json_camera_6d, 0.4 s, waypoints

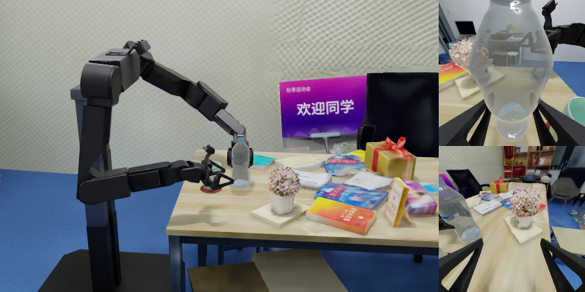R 26 109 1806, 93 14 35, 29 33 -90, 100. L 86 79 2009, -2 49 -87, -100 0 2, 61. Camera 882, 0 -94 -34
{"right": {"position": [0.026, 0.109, 1.806], "rotation": [0.236, -0.936, -0.263, 0.290, 0.326, -0.900], "gripper": 0.100}, "left": {"position": [0.086, 0.079, 2.009], "rotation": [-0.006, -0.873, -0.489, -1.000, -0.004, 0.020], "gripper": 0.061}}

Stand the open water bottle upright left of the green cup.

{"right": {"position": [0.026, 0.109, 1.806], "rotation": [0.236, -0.936, -0.262, 0.291, 0.325, -0.900], "gripper": 0.100}, "left": {"position": [0.010, 0.029, 2.134], "rotation": [-0.004, -0.864, -0.504, -1.000, -0.007, 0.021], "gripper": 0.049}}
